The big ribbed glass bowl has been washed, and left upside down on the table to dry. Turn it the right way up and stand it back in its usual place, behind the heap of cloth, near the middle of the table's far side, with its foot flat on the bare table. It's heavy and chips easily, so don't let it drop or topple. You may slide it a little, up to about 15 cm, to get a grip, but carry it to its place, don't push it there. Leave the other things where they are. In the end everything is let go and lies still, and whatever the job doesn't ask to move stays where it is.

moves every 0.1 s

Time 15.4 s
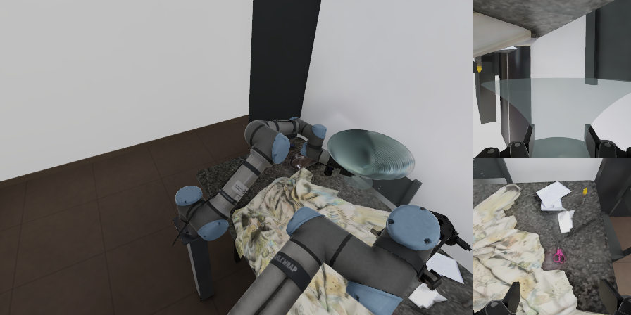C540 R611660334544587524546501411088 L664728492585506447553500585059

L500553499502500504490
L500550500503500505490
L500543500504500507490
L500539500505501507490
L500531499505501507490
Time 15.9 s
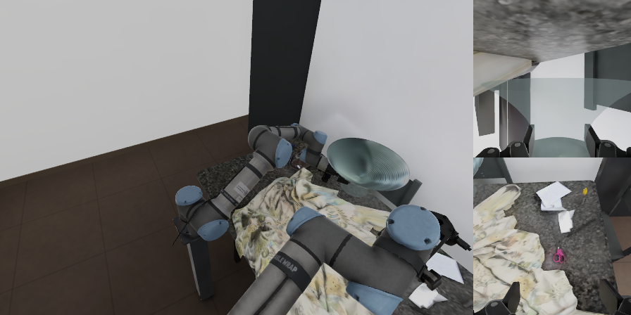C540 R611660334544587524546501411088 L664742492584512447553500585059

L500525499504501507490
L499519499504501505490
L499514499503500504490
L499511499502500504490
L500509499502500503490
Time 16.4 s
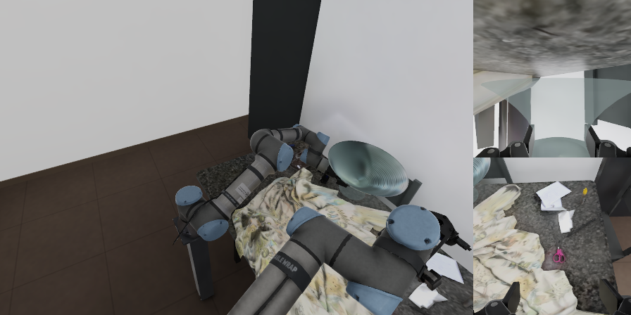C540 R611660334544587524546501411088 L664748492583519448553500585059

L500508499502500503490
L500508499502500503490
L500508499502500503490
L500508499502501503490
L500507499502501503490
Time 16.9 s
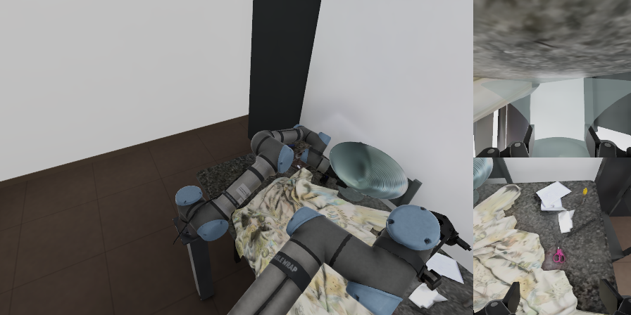C540 R611660334544587524546501411088 L664750492583523448553500585059

L500507499502501503490
L500505499
L500505499
L500505499
L500505499
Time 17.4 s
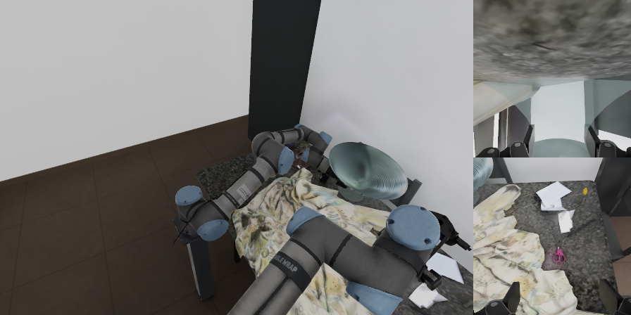C540 R611660334544587524546501411088 L664751492582525448554499584059

L500504499
L499503499
L499503499
L499503499
L499502499
L499502499
L499502499
L499502499
L499502499
L499502499
L499502499
L499503499
L499504499
L499504499
L499504499
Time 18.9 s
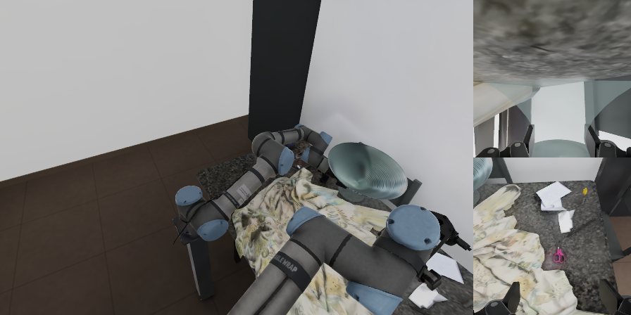C540 R611660334544587524546501411088 L664751492582525448554499584059

L499504499499500500529
L499504499499500500529
L499504499499500500529
L499504499499499501529
L499504499499499501528
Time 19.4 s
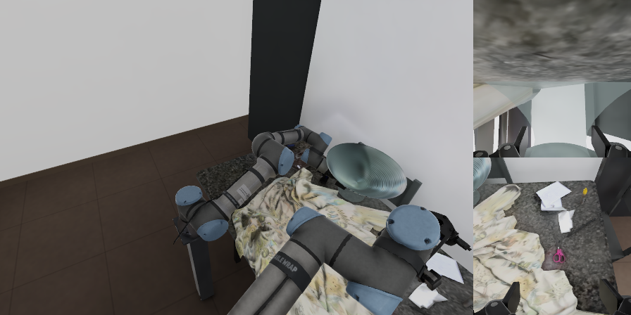C540 R611660334544587524546501411088 L664752492582525448554500584080

L499500500499500500515
L498499501
L497497502
L494497504
L491497507
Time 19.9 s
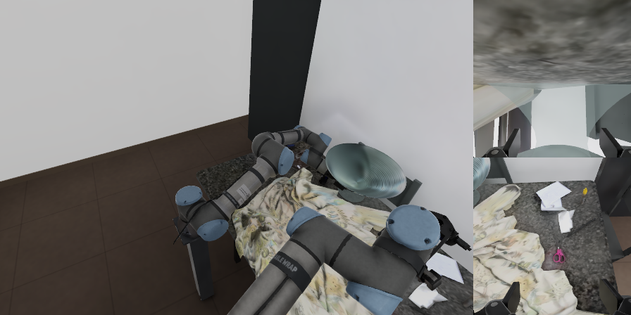C540 R611660334544587524546501411088 L663753492582525448554501584087

L487497509
L485497511
L483497512
L482498513
L481498513
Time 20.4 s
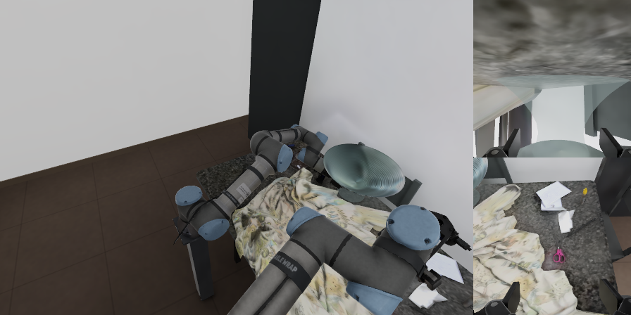C540 R611660334544587524546501411088 L659753494582525448554500584087

L480498513
L479498514501500501500
L478497515502500502500
L476497517503499504500
L473497518504499507500
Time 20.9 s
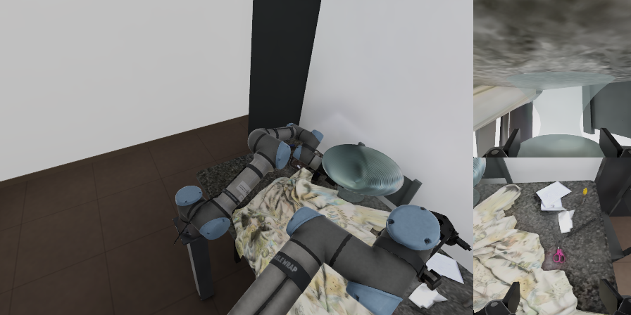C540 R611660334544587524546501411088 L653752498581527448554500584087

L467495522507499511500
L462492525509500514500
L455484532510500515500
L449477537510500515500
L444467542507500511500
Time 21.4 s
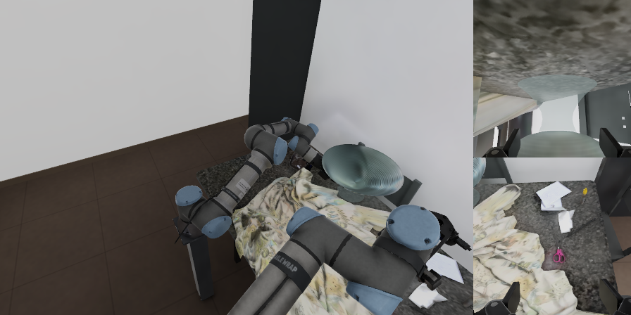C540 R611660334544587524546501411088 L641749506577542452553500585087

L440459546505500507500
L441458544502500504500
L444458541
L454465533
L464472526
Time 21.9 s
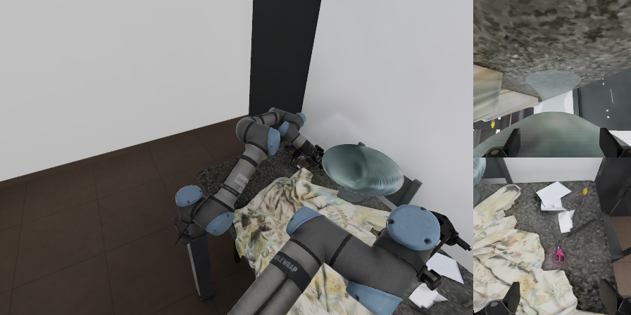C540 R611660334544587524546501411088 L625737518575547453553500584087

L476481517
L485489510
L492494506
L495497503
L497498502
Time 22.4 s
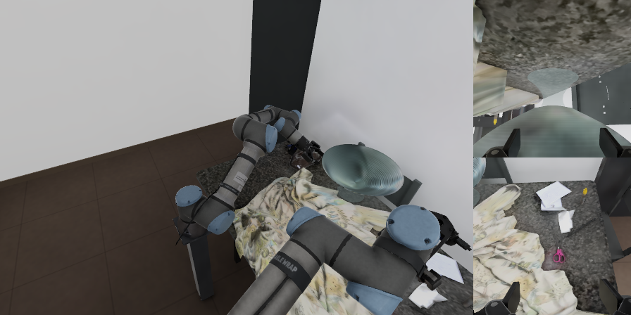C540 R611660334544587524546501411088 L620734521575547453553500584087

L498499502
hold
hold
hold
hold
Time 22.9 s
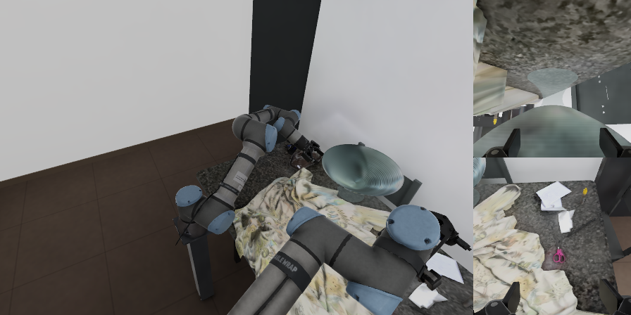C540 R611660334544587524546501411088 L620733522575547453553500585087

hold
hold
hold
hold
hold
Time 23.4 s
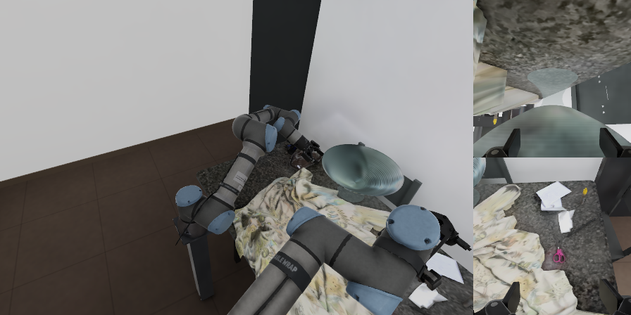C540 R611660334544587524546501411088 L620733522575547453553500585087

hold
hold
hold
hold
hold
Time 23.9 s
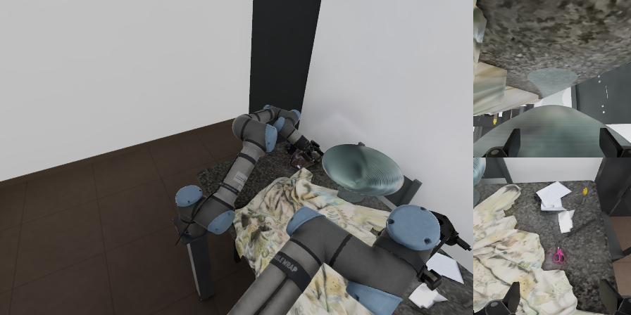C540 R611660334544587524546501411088 L620733522575547453553500585087

done
